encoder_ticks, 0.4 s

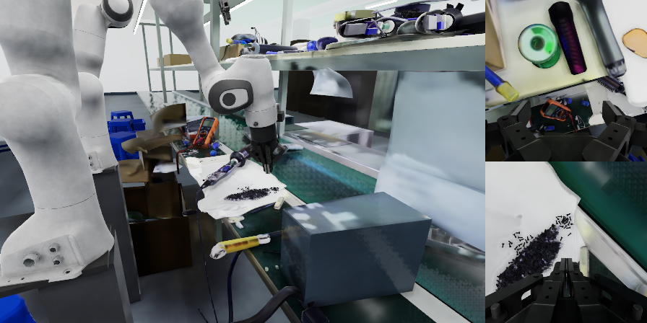R joints -1 8 6 -144 16 165 -98, 520 -259 115, 23 11 -97, 68 -73 8, 1. L joints 14 15 -11 -53 -2 81 -26, 629 350 616, 23 -6 -97, -27 -96 0, 85. Camera 147 -904 399, 38 86 -34, 91 -41 0
2039,2138,2116,412,2225,3922,932,1,2207,2222,1928,1446,2026,2972,1752,85

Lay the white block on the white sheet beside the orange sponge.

2022,2206,2091,492,2227,3860,880,31,2207,2222,1928,1446,2026,2972,1752,85
